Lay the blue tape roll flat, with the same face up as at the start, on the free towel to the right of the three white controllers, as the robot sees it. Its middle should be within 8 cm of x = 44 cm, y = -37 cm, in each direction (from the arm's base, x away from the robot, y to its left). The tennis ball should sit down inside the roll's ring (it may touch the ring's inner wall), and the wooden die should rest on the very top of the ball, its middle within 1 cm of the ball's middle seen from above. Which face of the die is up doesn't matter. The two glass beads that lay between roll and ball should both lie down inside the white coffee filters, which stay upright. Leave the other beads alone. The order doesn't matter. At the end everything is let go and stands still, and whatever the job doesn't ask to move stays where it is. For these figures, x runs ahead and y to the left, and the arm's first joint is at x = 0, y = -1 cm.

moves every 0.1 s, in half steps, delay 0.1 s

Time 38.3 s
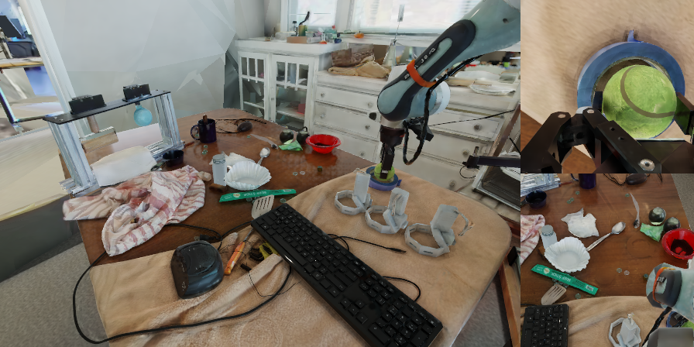C531 R607618448501600497465498406068e634480362

R496500507506500502508
R497480503
R498460501
R478430504
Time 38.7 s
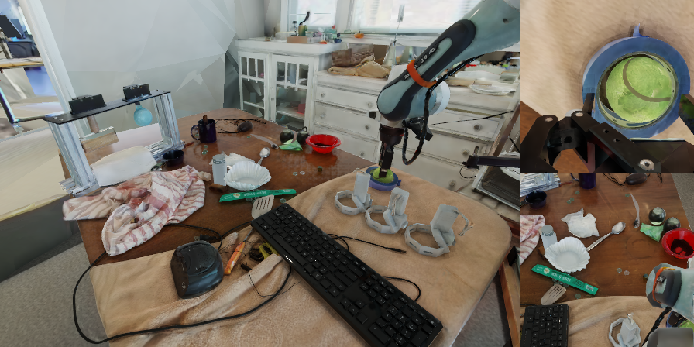C531 R606616450500600500466500406076e634479360

R455406510
R434424512498498499487
R421452512497498497487
R416486515495498496490
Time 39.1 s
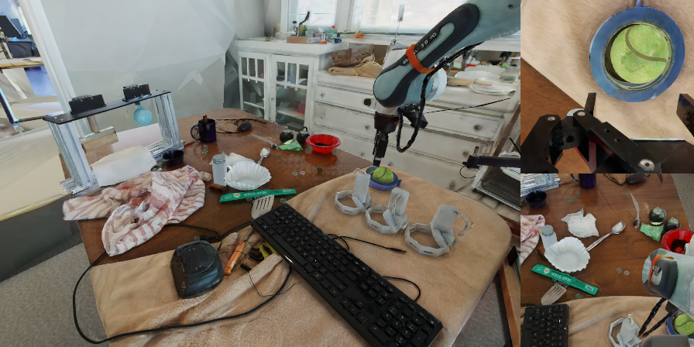C531 R597606454499600502467502406064e633478359

R436504512495498496500
R436518520495498496492
R434522526495498494492
R424520530495498494492
